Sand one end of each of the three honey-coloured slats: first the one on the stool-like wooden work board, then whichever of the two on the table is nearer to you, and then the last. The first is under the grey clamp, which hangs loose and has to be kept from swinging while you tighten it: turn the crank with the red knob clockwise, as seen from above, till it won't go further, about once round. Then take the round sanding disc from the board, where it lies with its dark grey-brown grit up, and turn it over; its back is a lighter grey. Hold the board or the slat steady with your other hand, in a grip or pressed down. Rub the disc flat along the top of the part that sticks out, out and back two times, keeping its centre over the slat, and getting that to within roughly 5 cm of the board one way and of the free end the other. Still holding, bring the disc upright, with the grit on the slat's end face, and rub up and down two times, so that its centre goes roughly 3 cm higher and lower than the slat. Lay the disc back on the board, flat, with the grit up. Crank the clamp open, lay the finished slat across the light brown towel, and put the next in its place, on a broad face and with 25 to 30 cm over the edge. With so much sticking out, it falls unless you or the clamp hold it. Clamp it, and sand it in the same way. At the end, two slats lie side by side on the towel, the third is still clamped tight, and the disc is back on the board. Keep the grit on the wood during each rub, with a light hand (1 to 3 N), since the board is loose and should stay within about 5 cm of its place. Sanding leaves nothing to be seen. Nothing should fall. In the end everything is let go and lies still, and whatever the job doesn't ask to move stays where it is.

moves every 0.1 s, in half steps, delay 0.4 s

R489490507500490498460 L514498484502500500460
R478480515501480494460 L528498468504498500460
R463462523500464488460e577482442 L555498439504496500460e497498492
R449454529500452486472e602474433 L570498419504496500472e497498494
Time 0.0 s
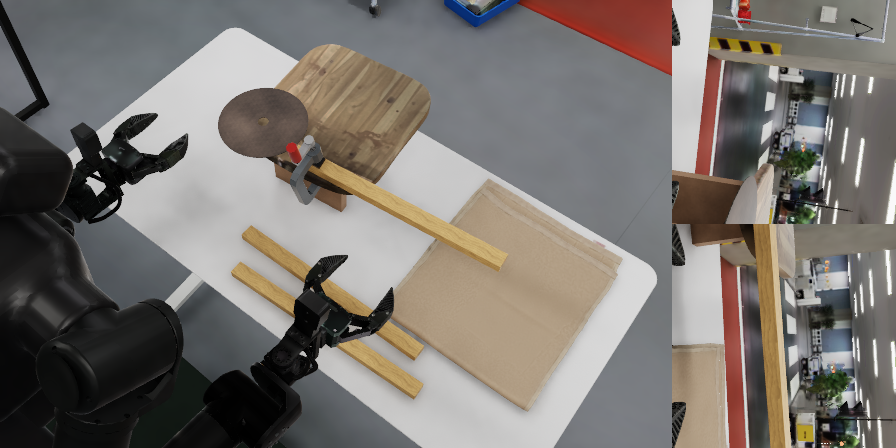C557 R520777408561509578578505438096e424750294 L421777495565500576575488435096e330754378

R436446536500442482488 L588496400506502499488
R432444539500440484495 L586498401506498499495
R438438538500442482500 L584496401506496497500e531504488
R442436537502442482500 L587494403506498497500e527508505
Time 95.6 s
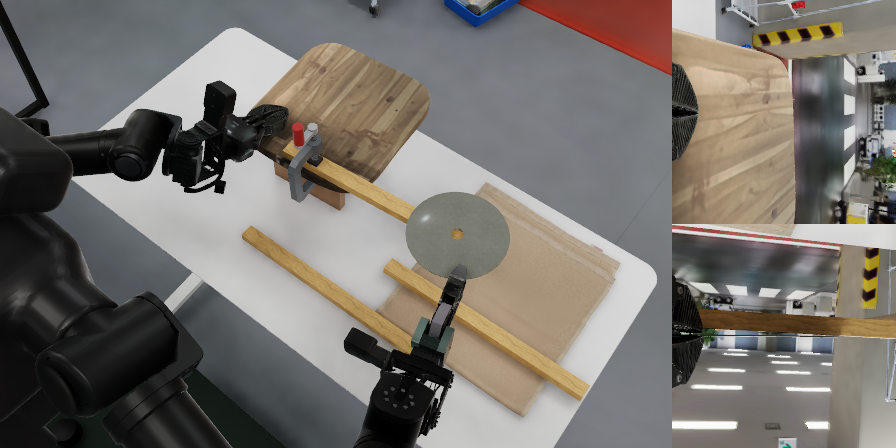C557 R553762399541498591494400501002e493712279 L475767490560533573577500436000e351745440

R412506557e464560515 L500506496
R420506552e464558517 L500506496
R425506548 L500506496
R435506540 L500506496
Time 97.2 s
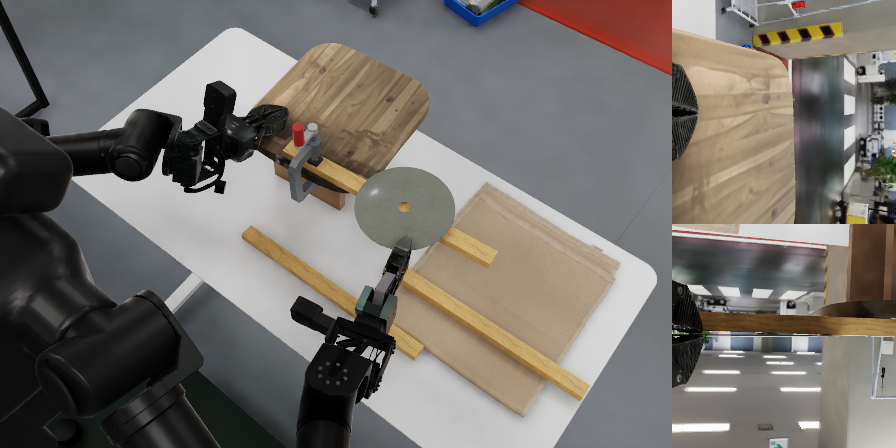C557 R535763411540498592496400500002e487721280 L475767490560533573577500436000e351745440

R582504445e508488503 L500506496
R572504451 L500506496
R565502458 L500506496
R519502490 L500506496
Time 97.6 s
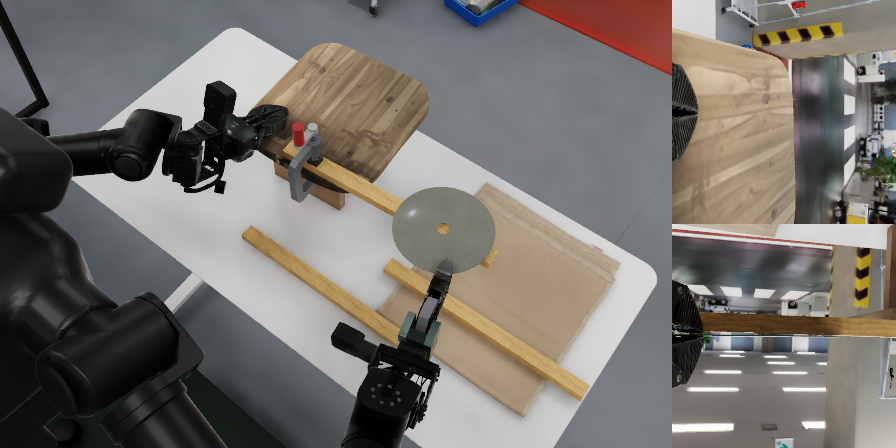C557 R551763400540498592496400500002e492713279 L475767490560533573577500436000e351745440

R476502517 L500506496
R438504538 L500506496
R429506543 L500506496
R422506550 L500506496
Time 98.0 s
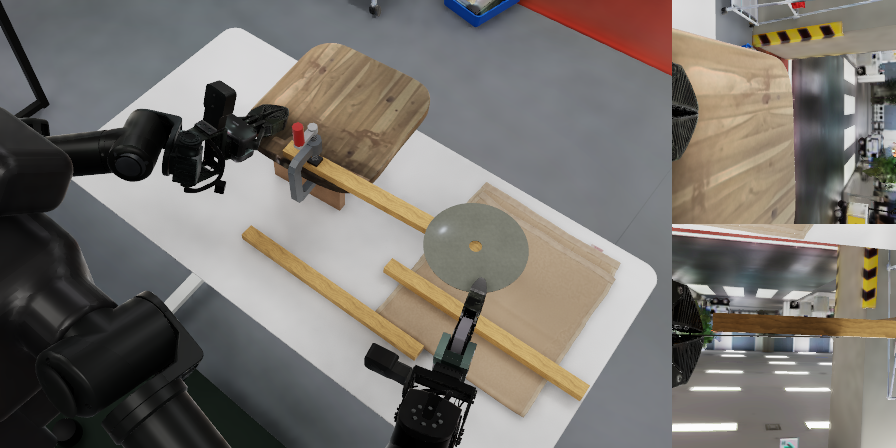C557 R563763392540498592495400500002e493712279 L475767490560533573577500436000e351745440

R416506553 L500506496
R410506556 L500506496
R408506558 L500506496
R408506558 L500506496
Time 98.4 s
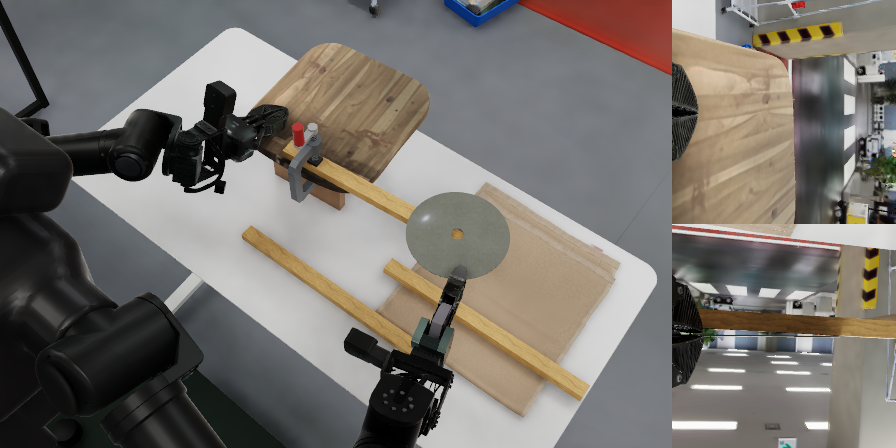C557 R553762399541498591494400501002e491714278 L475767490560533573577500436000e351745440

R410506558 L500506496
R418506553 L500506496
R424506550 L500506496
R435506542e466548520 L500506496
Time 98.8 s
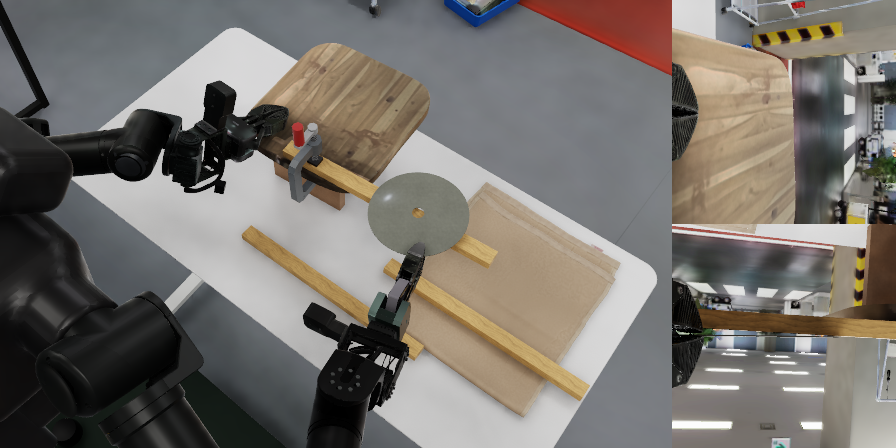C557 R536762410541498591494400501002e486722279 L475767490560533573577500436000e351745440

R440506538e466542520 L500506496
R470506520 L500506496
R489506505 L500506496
R502504500 L500506496
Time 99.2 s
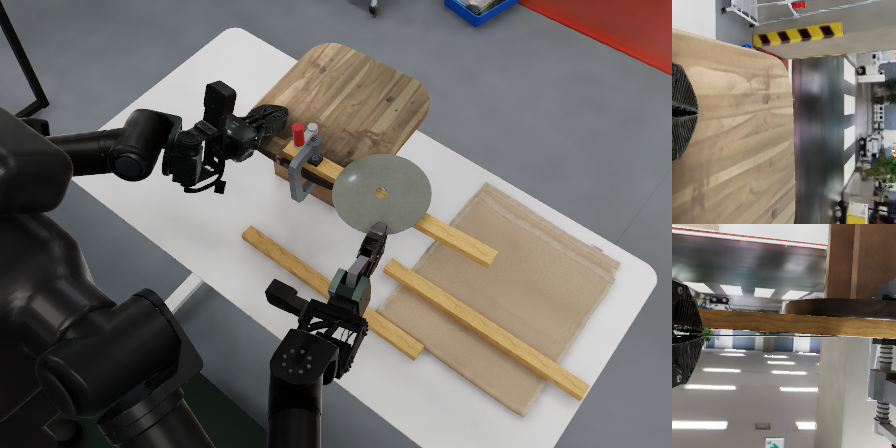C557 R522762420541498591494400501002e481730283 L475767490560533573577500436000e351745440

R502504498 L500506496
R502504498 L500506496
R502504498 L500506496
R502504498 L500506496
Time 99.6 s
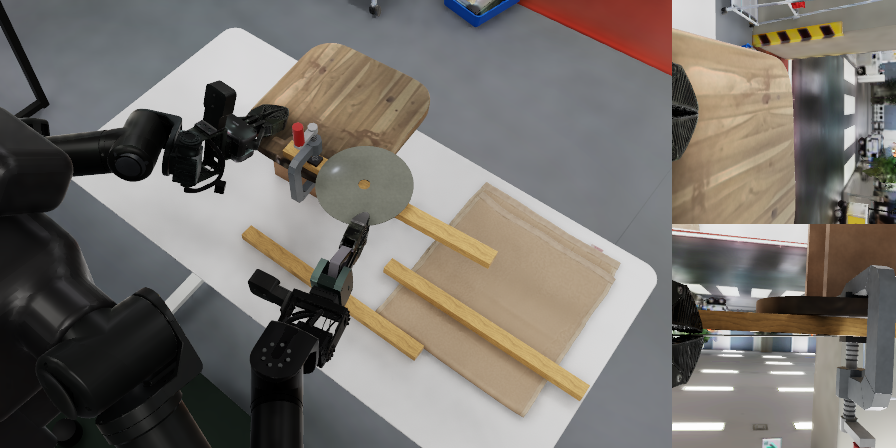C557 R515763425541498591495400500002e477735285 L475767490560533573577500436000e351745440

R500504498 L500506496
R500504500 L500506496
L500506496
L500506496
L500506496
L500506496
R517492488502500504499 L500506496
R531482476505500505499 L500506496
R563476454504502503499 L500506496
R582476443 L500506496
R600482433 L500506496
R604486431 L500506496
R606490430 L500506496
R606490430 L500506496
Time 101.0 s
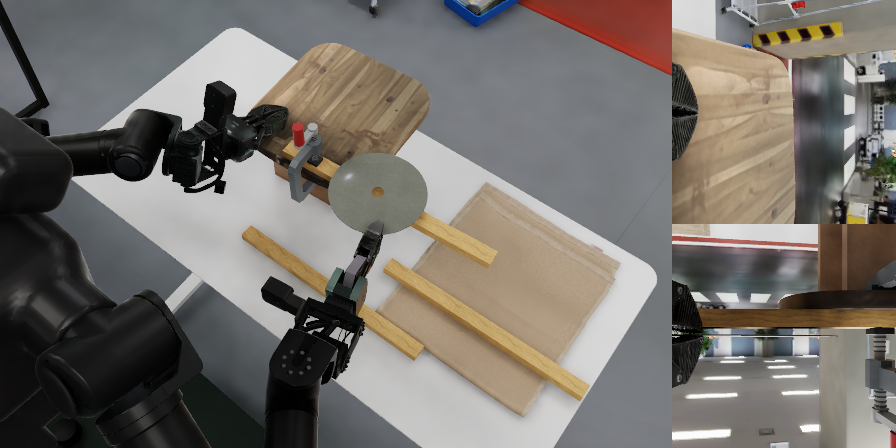C557 R523761418541499591500400499002e481729281 L475767490560533573577500436000e351745440

R604492431 L500506496
R606490430 L500506496
R599496435507502511499 L500506496
R593498440515504522499e508514517 L500506496
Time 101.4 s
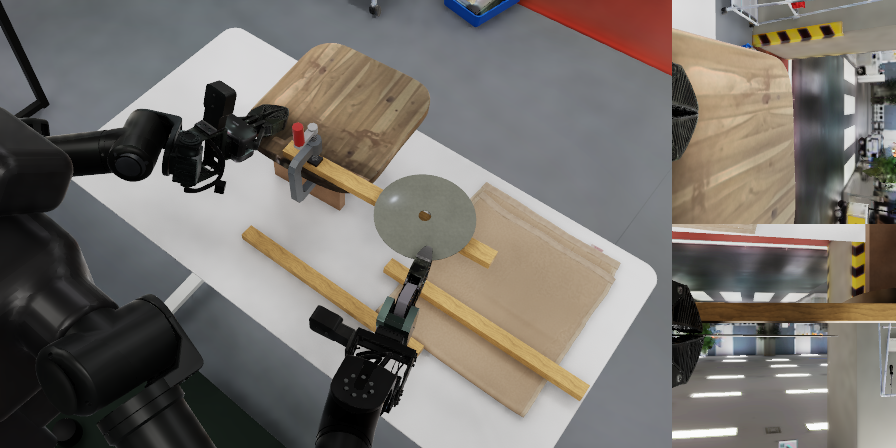C557 R544760404541499591500400499002e488716277 L475767490560533573577500436000e351745440

R560504462523506539499 L500506496
R530512480529508553499 L500506496
R507514495531506557499 L500506496
R505516495531506557499 L500506496
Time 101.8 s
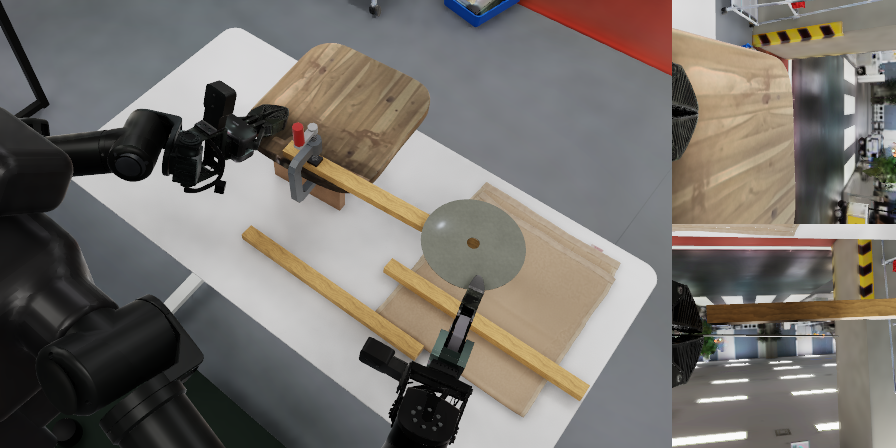C557 R563761391541499591506400496002e492711278 L475767490560533573577500436000e351745440

R498516500533506556499 L500506496
R494518503533506556499 L500506496
R489520507533506554499 L500506496
R487522508535508554499 L500506496
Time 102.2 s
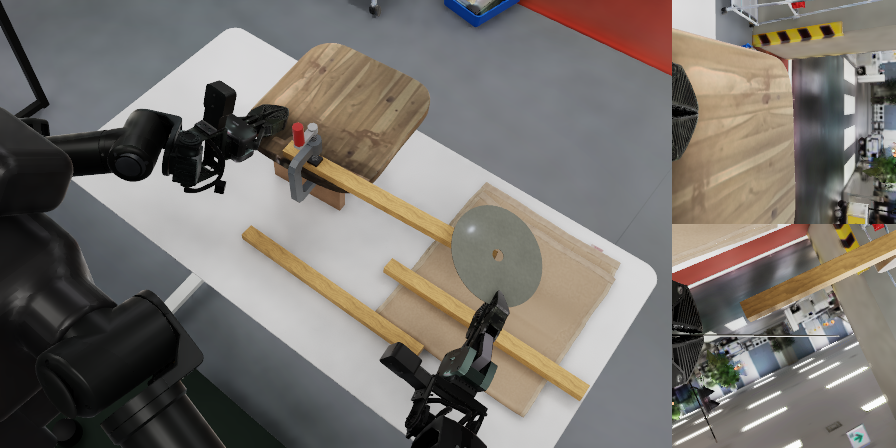C557 R569763386545499589538410479002e491717280 L475767490560533573577500436000e351745440

R481526512535506556499 L500506496
R478528517537504556499 L500506496
R478538517537506552499e456554522 L500506496
R476552519534506548499 L500506496
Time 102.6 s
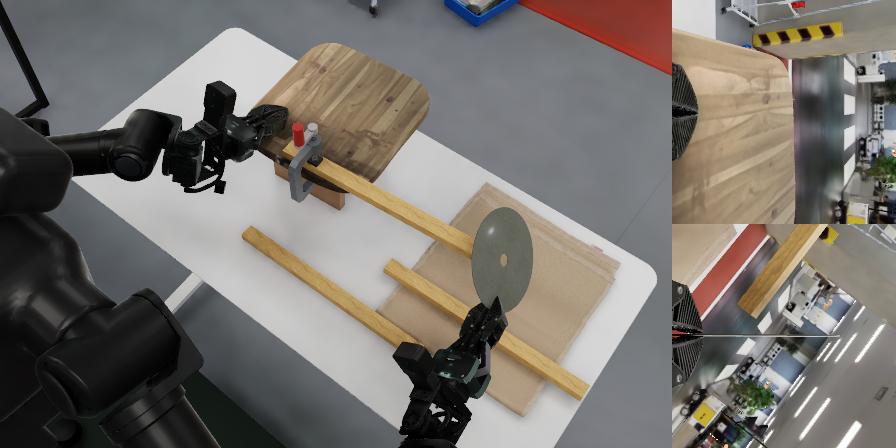C557 R568769386551498586571445457002e486726283 L475767490560533573577500436000e351745440

R488550514522506530499 L500506496
R495544511507504509499 L500506496
R501522506 L500506496
R500504504 L500506496
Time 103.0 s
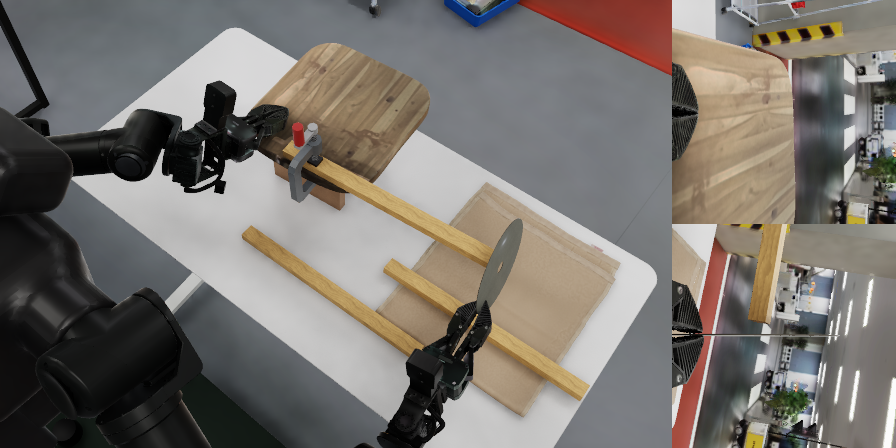C557 R565776388554498584583483447002e480734285 L475767490560533573577500436000e351745440

R502492504 L500506496
R502494504 L500506496
R502494504 L500506496
R500494502 L500506496
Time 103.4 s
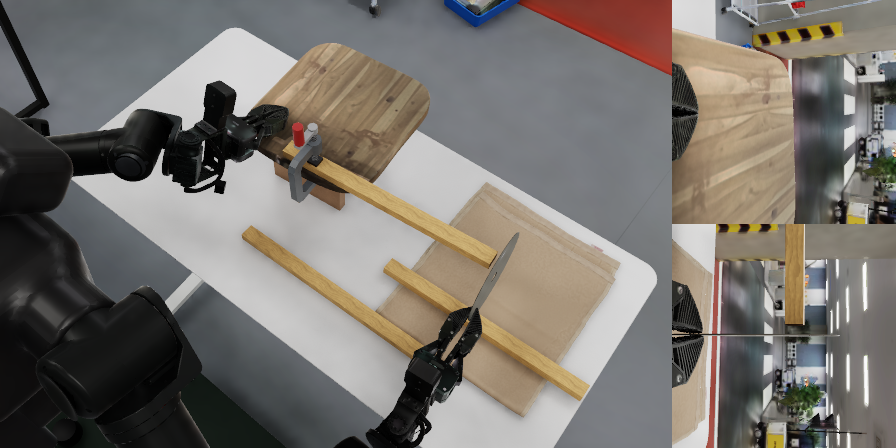C557 R562786390556499583583499444002e475741291 L475767490560533573577500436000e351745440

R500496502 L500506496
L500506496
L500506496
L500506496
L500506496
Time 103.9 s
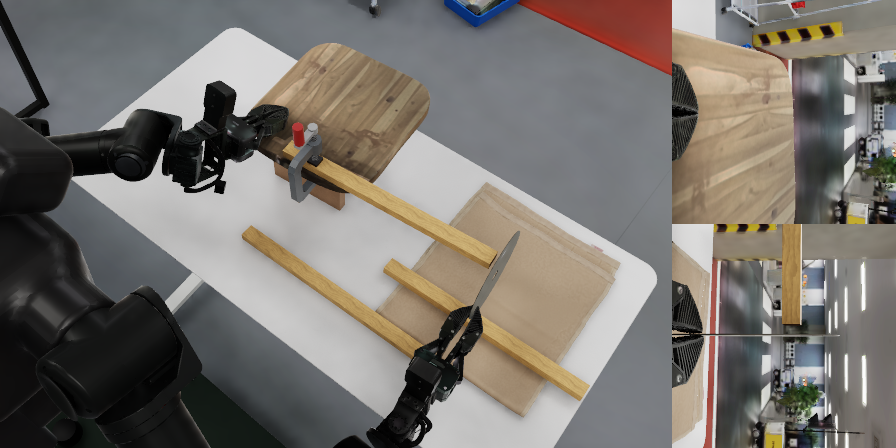C557 R563785390556498583583499444002e475741291 L475767490560533573577500436000e351745440

L500506496
L500506496
R496498502500496498499 L500506496
R494496503498494496499 L500506496
R492500503 L500506496
R493500505 L500506496
R490504503 L500506496
R492506503 L500506496
R494494501 L500506496
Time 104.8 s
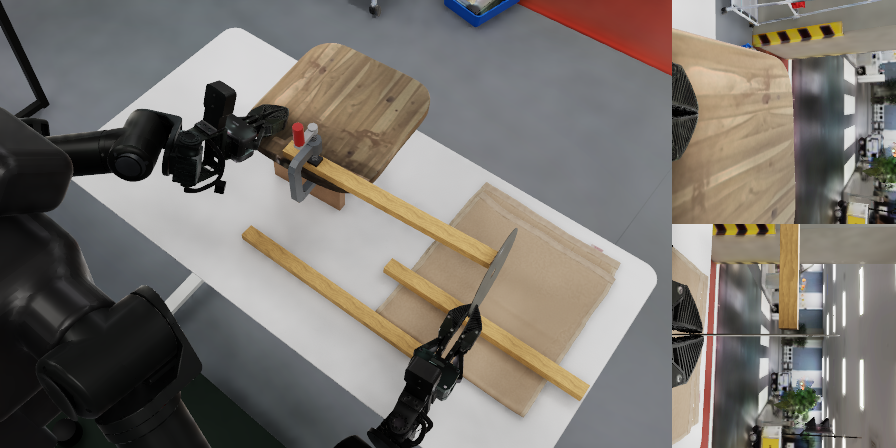C557 R562784391555498584584498445002e475741291 L475767490560533573577500436000e351745440

R494482501 L500506496
R494464501 L500506496
R496454500 L500506496
R496450500 L500506496
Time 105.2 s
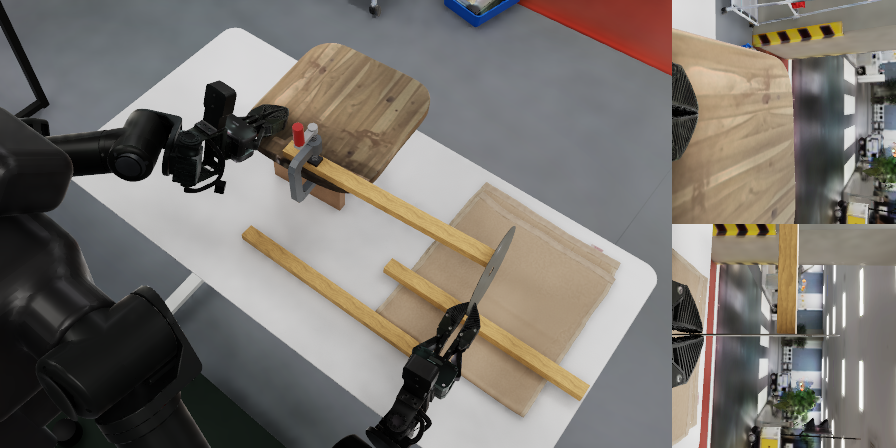C557 R561784391555498584584498445002e475741291 L475767490560533573577500436000e351745440

R496448500 L500506496
R494450501 L500506496
R494452501 L500506496
R496460499 L500506496
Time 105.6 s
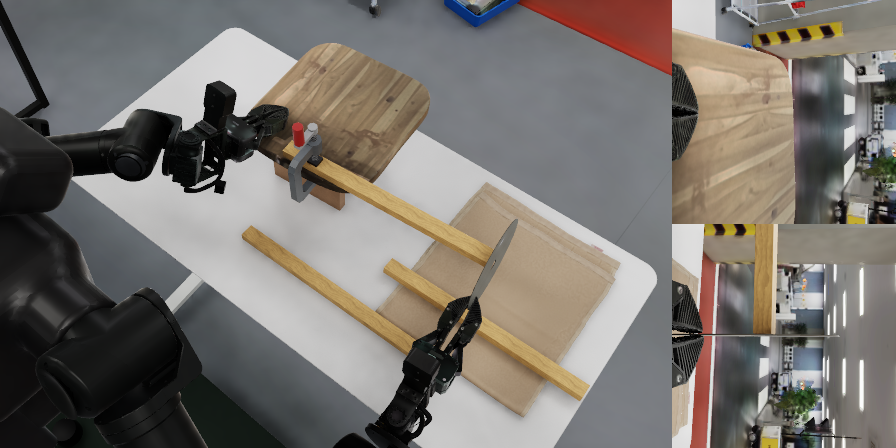C557 R561777391555498584583498445002e477736285 L475767490560533573577500436000e351745440

R496462500 L500506496
R496494500 L500506496
R496522500 L500506496
R498544500 L500506496
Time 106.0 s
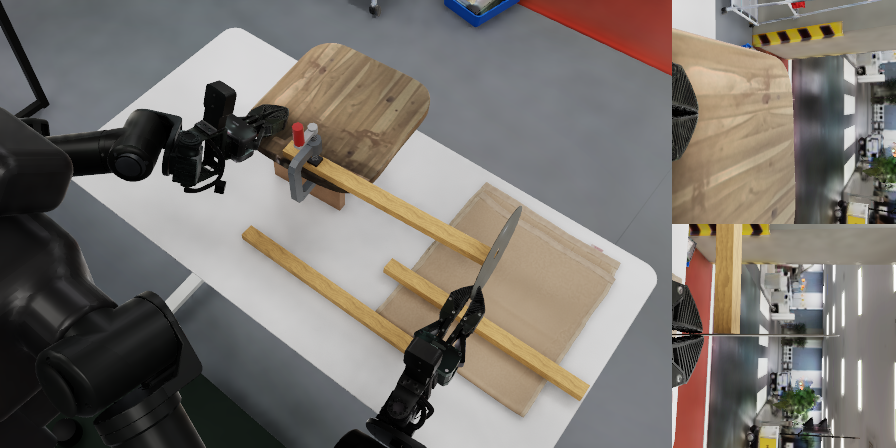C557 R561767391555498584584498445002e480729280 L475767490560533573577500436000e351745440

R498550502 L500506496
R498554502e477542529 L500506496
R498556502 L500506496
R498554502 L500506496
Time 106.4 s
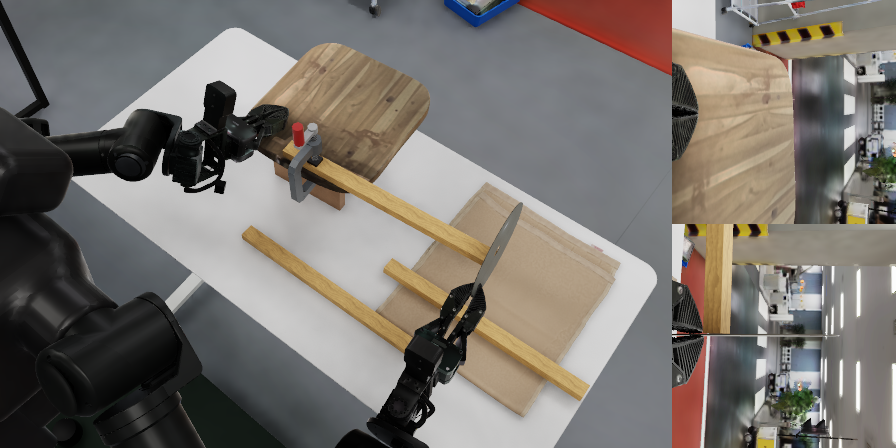C557 R561766391555498584584497445002e480729280 L475767490560533573577500436000e351745440

R498552502 L500506496
R496546502 L500506496
R496542502 L500506496
R496510502 L500506496
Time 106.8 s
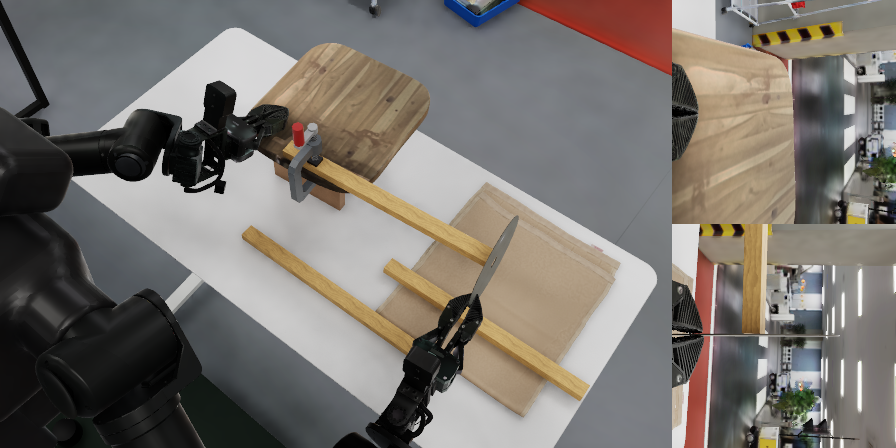C557 R561776391555498584584498445002e476736285 L475767490560533573577500436000e351745440

R496484502 L500506496
R494462503 L500506496
R494454501 L500506496
R494450501 L500506496
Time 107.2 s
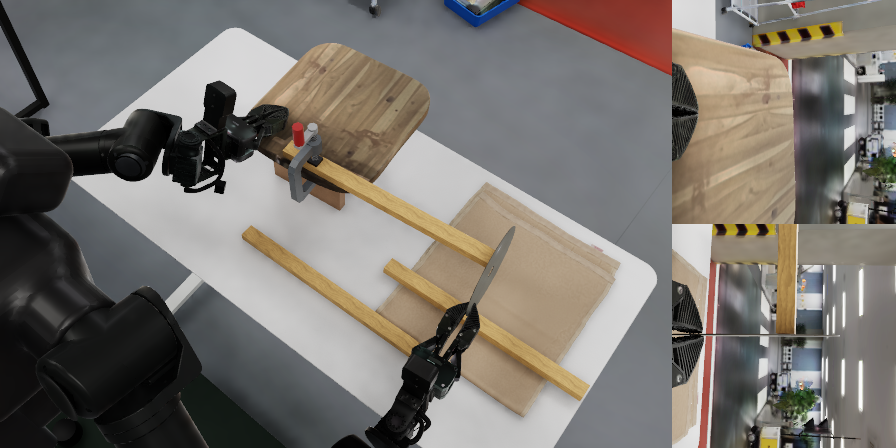C557 R561784391555498583583498445002e474741290 L475767490560533573577500436000e351745440

R494448501 L500506496
R496448500 L500506496
R496450500 L500506496
R494458501e503476477 L500506496
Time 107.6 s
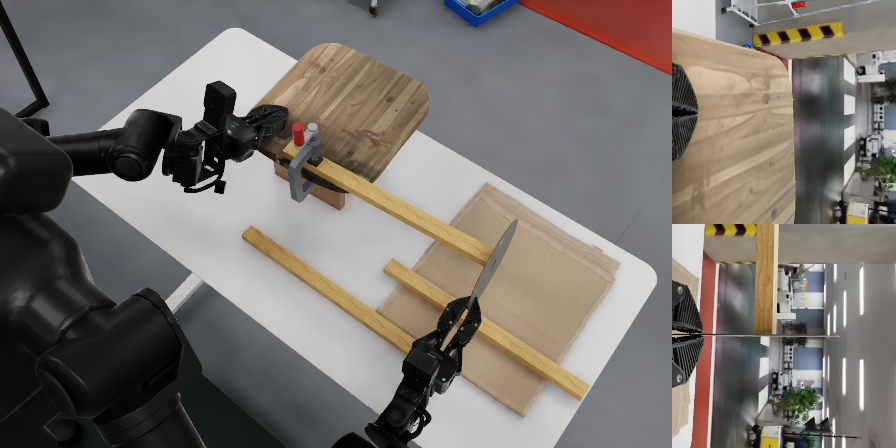C557 R561777391555498583583498445002e476737285 L475767490560533573577500436000e351745440

R494464501e501480480 L500506496
R496492500 L500506496
R498518502 L500506496
R498542502 L500506496
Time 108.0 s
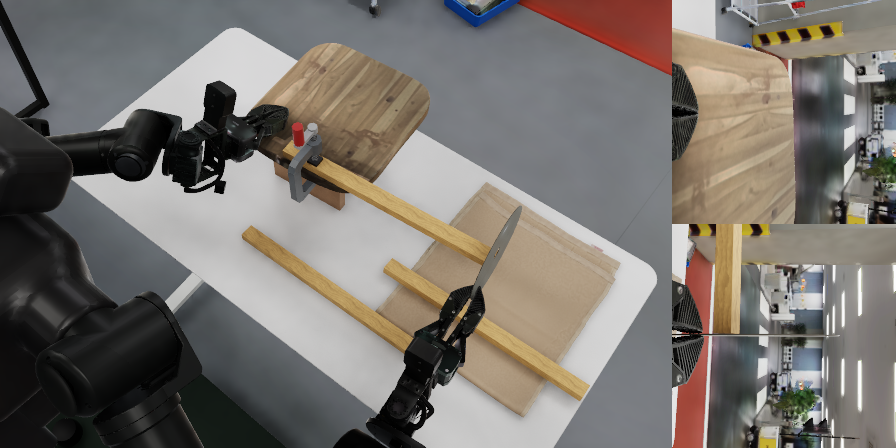C557 R561767391555498584584498445002e479730280 L475767490560533573577500436000e351745440

R496552500 L500506496
R496554502 L500506496
R496556502 L500506496
R497556504 L500506496
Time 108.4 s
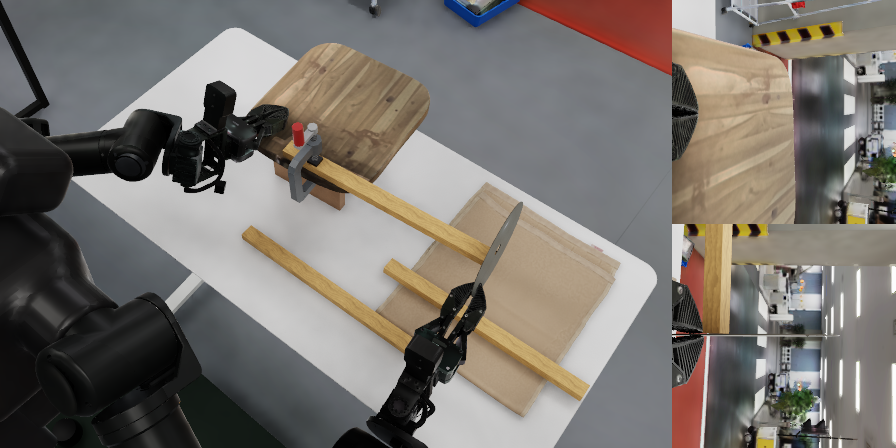C557 R561766391555497584584497445002e478730280 L475767490560533573577500436000e351745440

R496556502 L500506496
R496548502 L500506496
R496542502 L500506496
R497524504 L500506496
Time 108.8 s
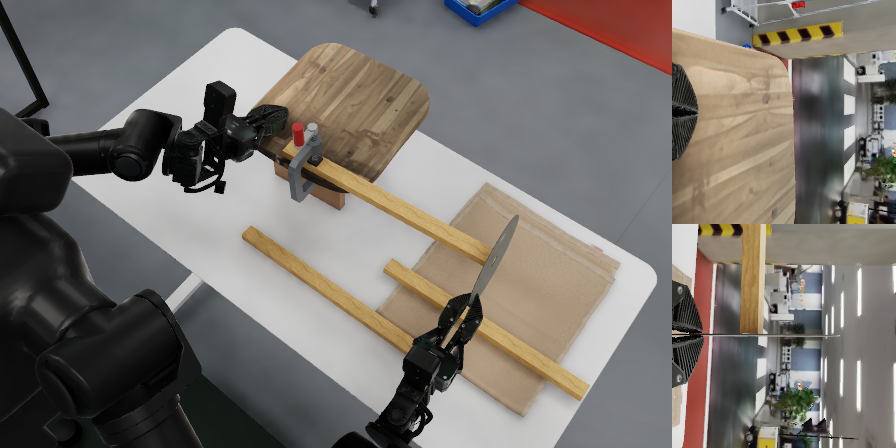C557 R561776391555497584584497445002e475737285 L475767490560533573577500436000e351745440

R497512504 L500506496
R494504503 L500506496
R494504503 L500506496
R494504503 L500506496
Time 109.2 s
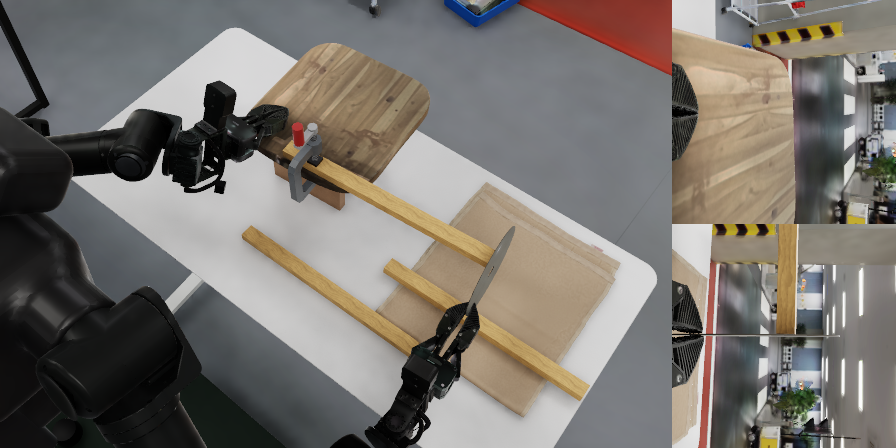C557 R561784391555497584584498445002e473742291 L475767490560533573577500436000e351745440

R494504503 L500506496
R494504503 L500506496
R494504503 L500506496
R494504503 L500506496
R496502502 L500506496
R496502500 L500506496
L500506496
L500506496
R512492486500500502499 L500506496
R529484472502502504499 L500506496
R522462435502492502499 L497484494
R508442402502484500499 L495462493
R495436382500478496499 L462442489503498496500
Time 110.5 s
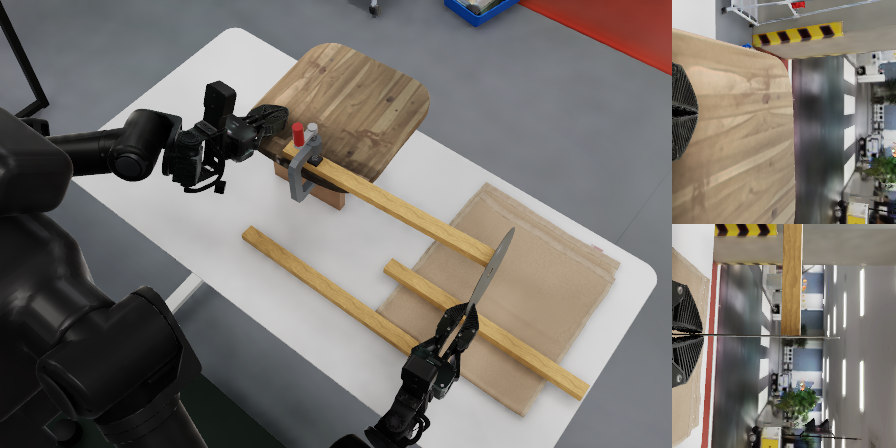C557 R561785391554498584584498446002e473742291 L475767490560533573577500436000e350745440

R481438383500474498499 L432424488511496491500
R468438393498468498499 L403448480513496488500
R456432407498462496499 L386466476514496486500
R430438472498456496499 L378492475515496488500
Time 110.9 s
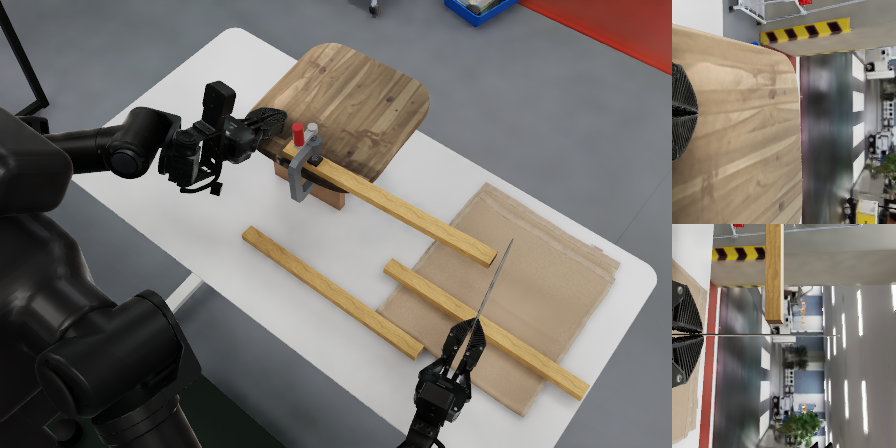C557 R560778379544498590590501456002e475734282 L474765487560535572577501436000e348744440

R419446526500456498499e514460484 L378500475515496488500e376464463
R409448560502454500499e520472496 L390534488515500488500e396466457
R415450563500458498499 L400562502514502486500
R412452569500460498499 L410586519515500490500
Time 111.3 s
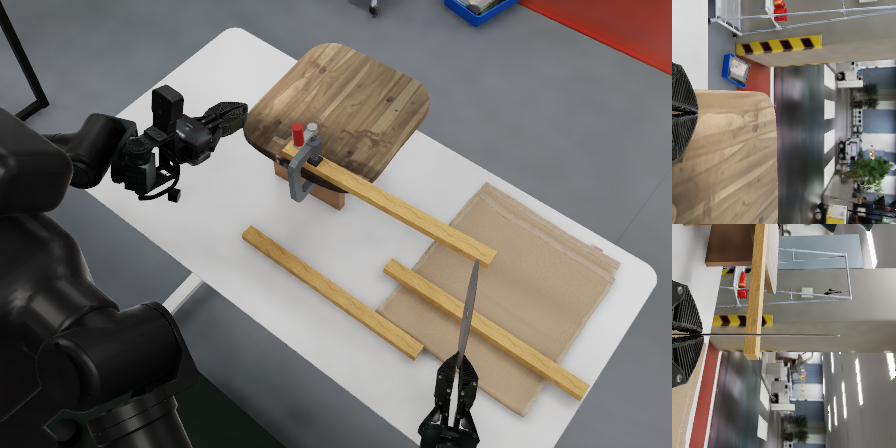C557 R548767361517499599599500483002e478721271 L454757483560524576578500438000e329740439

R410456570502464498499 L422594524515502492500
R404466570502470500499 L442572521513502492500
R404470572502474500499 L458552517509500495500
R405474574502478500499e507504509 L481516512505498495500
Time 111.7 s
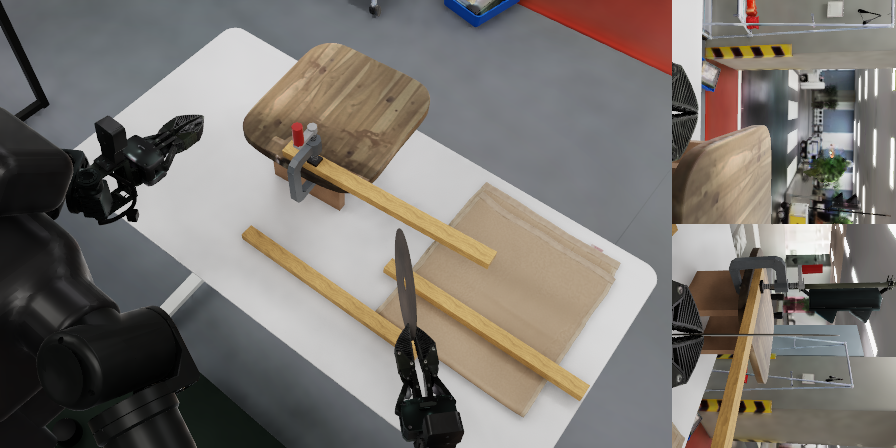C557 R530760370487500599599501513002e481714269 L435762481562511577578499437000e311735432

R407474576502484500499e503514510 L495498509
R409474578502490504499 L503484506
R407478578501492508499 L503484506
R407484580496498519499 L503484506
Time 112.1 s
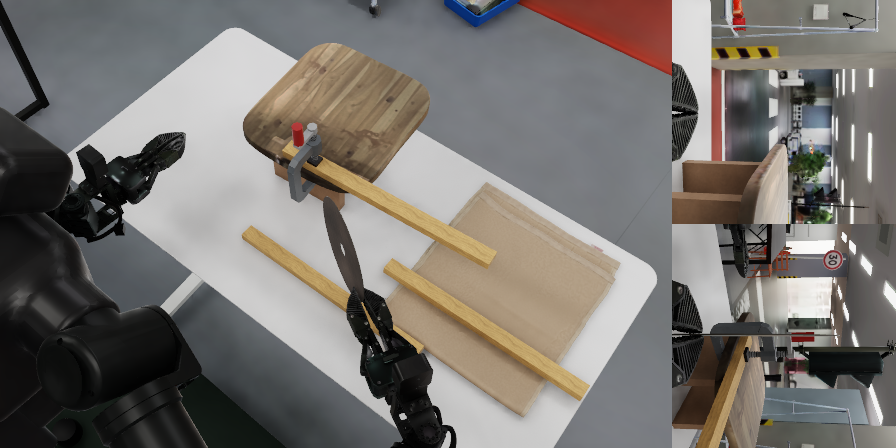C557 R509755384463501593593501537002e486710271 L423778484564501577577500436000e309737426

R407486582492502529499 L503484506
R409490580485508544499 L503488506
R413492581483512555499 L502490504
R417496579479514559499 L502494502
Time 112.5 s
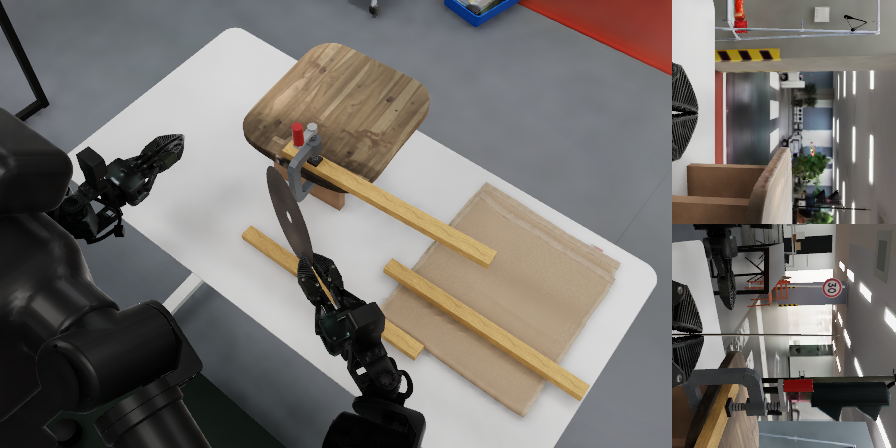C557 R485753401454501589588506546002e486714274 L422780484564502577577500436000e309738425

R425496578477518559499 L502496500
R436498581481520561499e440582534
R440500584484522563499e423592546
R460506598486526562499
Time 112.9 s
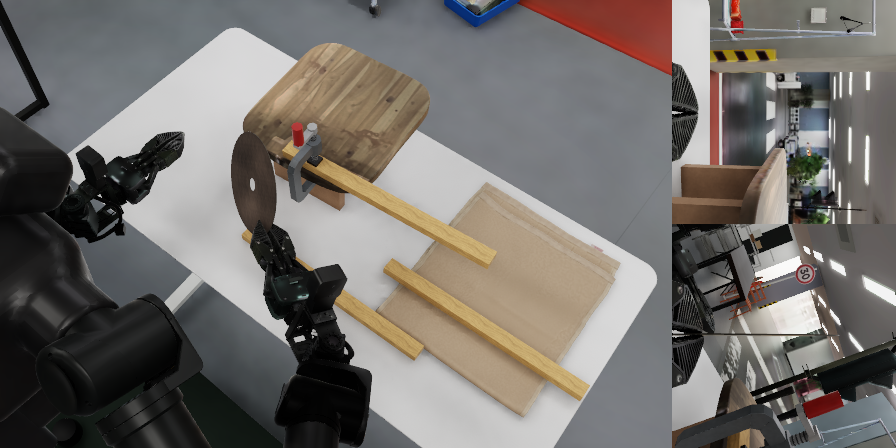C557 R466754416459498591583541538002e483723278 L422779485563500577577500437000e309738425

R471510604489528560499
R490520616493532559499
R503524621495536559499
R513530623497538557499
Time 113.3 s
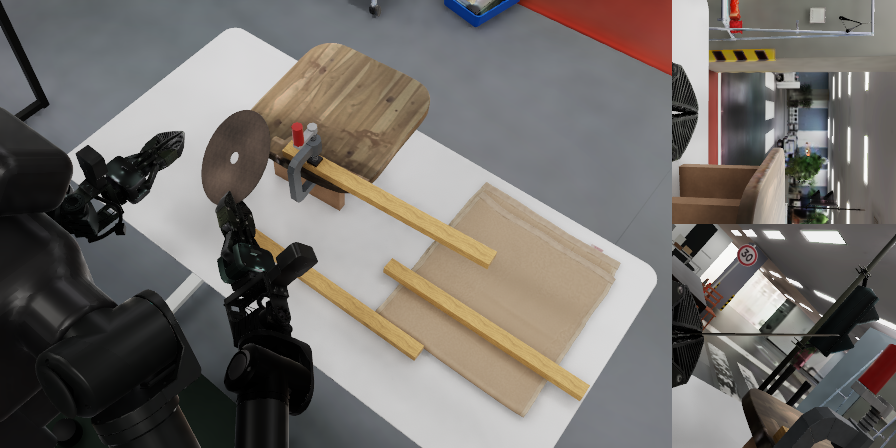C557 R452755433475497597560578518002e470740286 L422778485563500577577500437000e309738425

R513530621497536555499
R518540593497524537499
R524544564499514520499e503504570
R530546531497508508499e537502536
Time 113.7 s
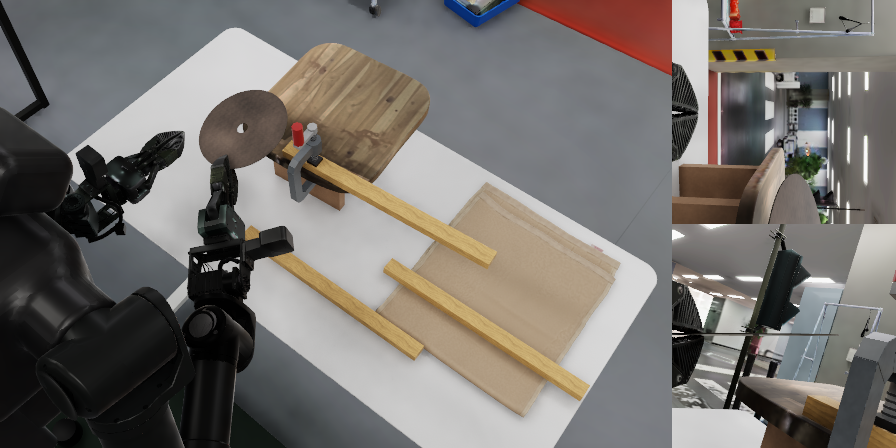C557 R449759456499495600524597505002e449755304 L423778485563500577577500437000e309738425

R514534514
R510522503
R512514500
R512506499e514500500
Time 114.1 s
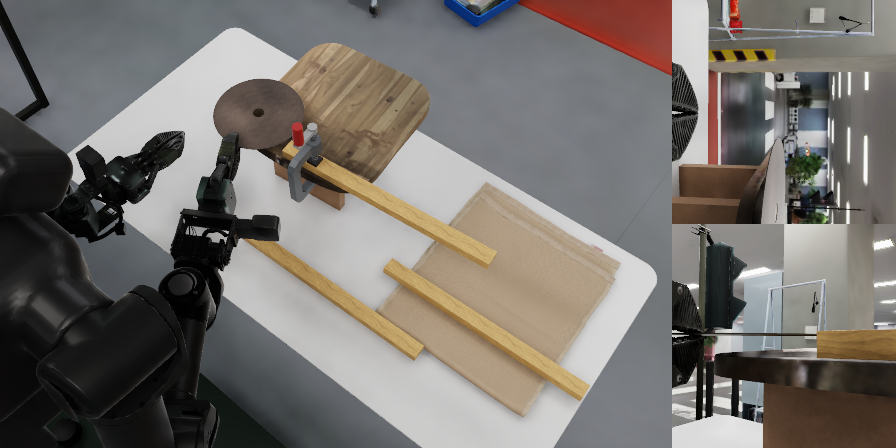C557 R452765473515497599501600503002e437758322 L423778485563500577577500437000e309738425

R512506499e512500500
R510506499
R510506501
R510504501
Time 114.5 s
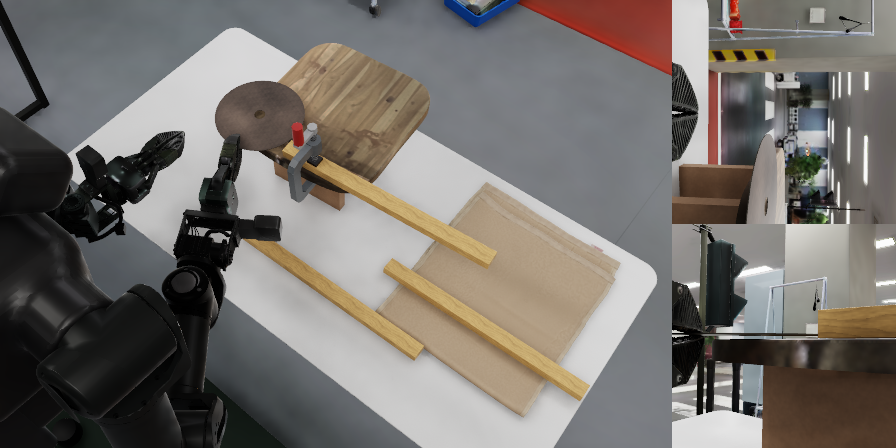C557 R452768474515497599501600503002e440758324 L423778485563500577577500437000e309738425

R506504501
R506502499
R504502500
hold
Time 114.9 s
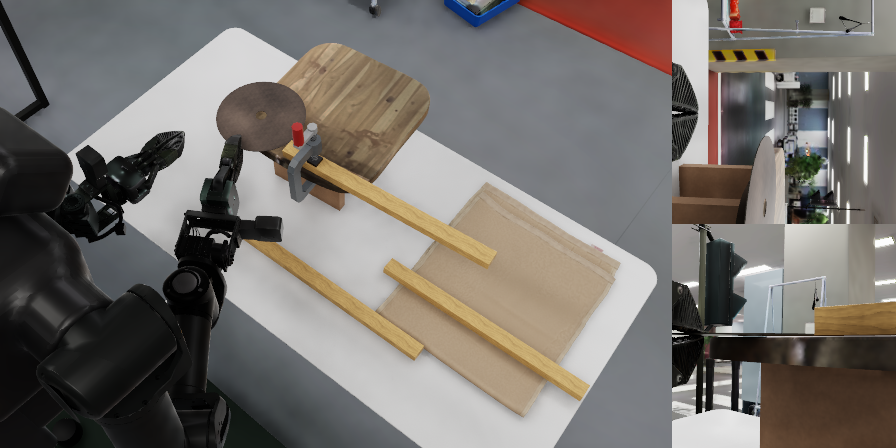C557 R452768474515498599501600502002e441758324 L423778485563500577577500437000e309738425

R502502498500500500540 L500500500500500500540
R501502496500500500540 L500500500500500500540
R497502476500500500537 L500500500500500500538
R492500455500500500518e531496458 L500500500500502500519
R490498421497498494507e547490424 L500500500500502500508
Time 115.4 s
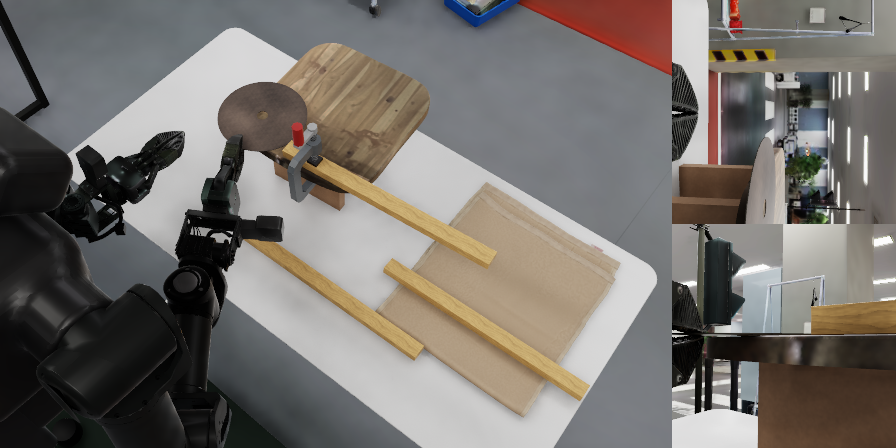C557 R453768474516498599501600502005e441758324 L423778485563500577577500437004e309738425

R479490400498492486500
R498474400496482466500
R519462411494474448500
R540448420495474440500 L512500484500498500500
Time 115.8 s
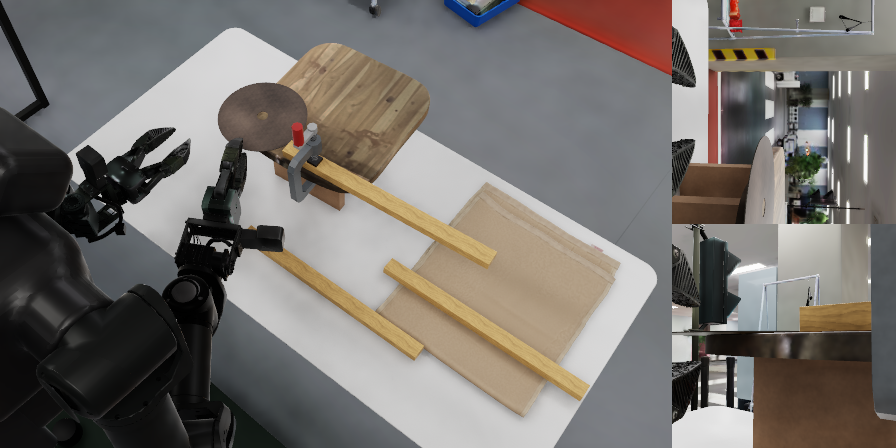C557 R454769467517498599502600501044e445757318 L423778485564500577577500436043e309738425

R539446425495472440500 L526500467
R540444433494472438500 L550498435498496498500
R545442440496474436500 L564496417498492500500
R551440455500476437500 L579490403498494498500
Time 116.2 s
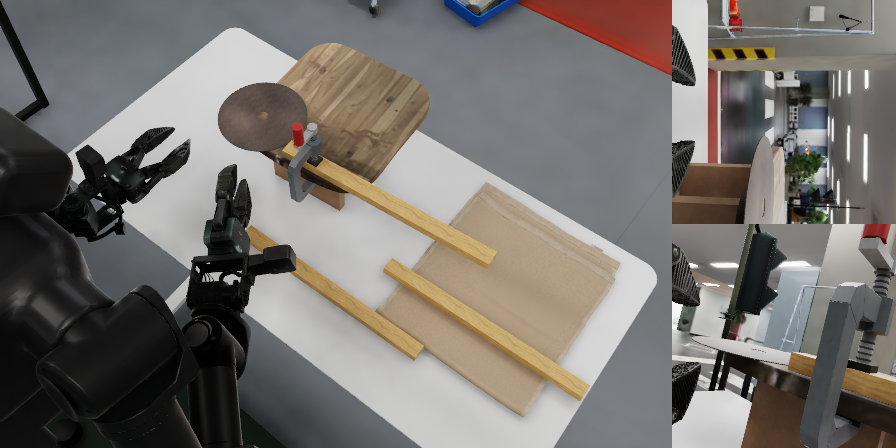C557 R456764448503500600529596500045e462750299 L423778485563500577577500437044e310738425

R554442467504476437500 L583486403498494498500
R561440484508476436500 L585482407496494499500e562550434
R566440498510476436500 L587476408e568544431
R573442505510478436500e535444508 L584472415494496501500
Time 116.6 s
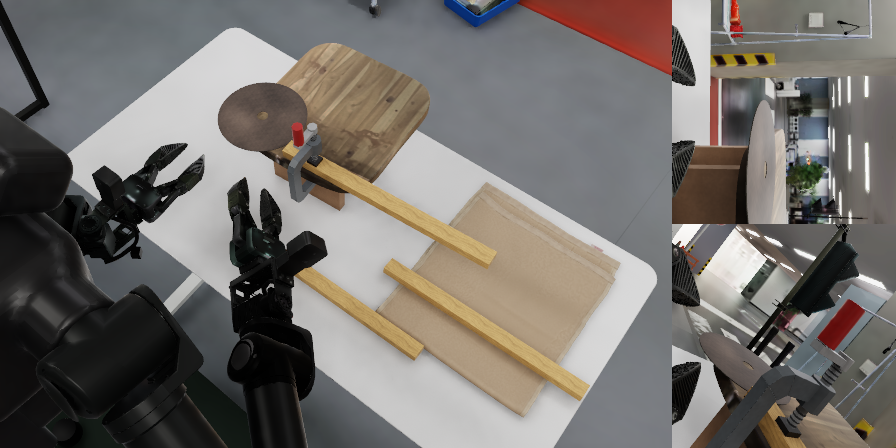C557 R463755436487506599563578504045e483733288 L431778474560500580580501440044e314744420

R575442505510480436500 L584470417494496503500
R560450529511482444500 L591458418494500501500
R543462551508484453500 L591458420494500501500
R508478565507492475500 L592462446
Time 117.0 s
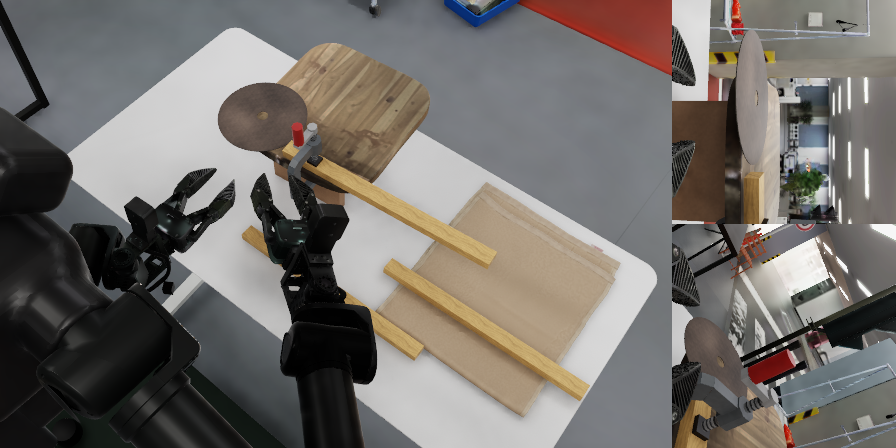C557 R477742432472511595590536523045e498713287 L449774454557501582582501443044e329754407

R486494568503498492500 L593470470496500500500
R473510560 L572484515
R478506551 L556492541e558496545
R485506528 L537502554e542494559
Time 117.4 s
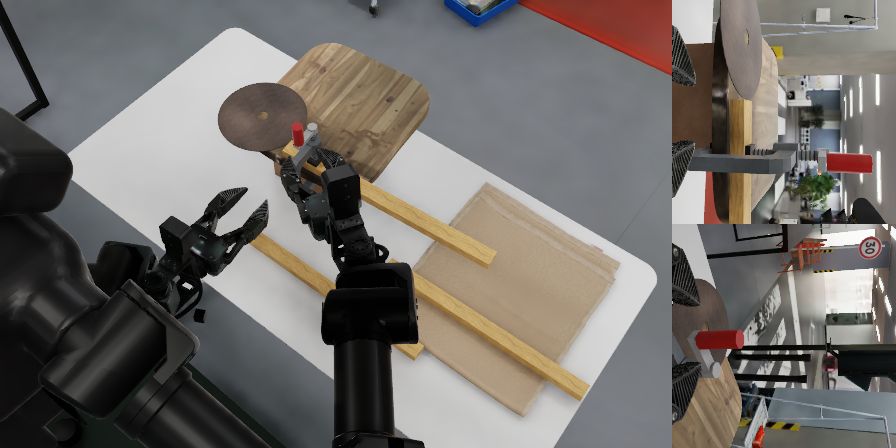C557 R487734437465517592594502535045e501711291 L465768440555505583583500445044e343759398

R493504509 L534494548
R498504500 L517498526
R496504500 L505500509
R496504500
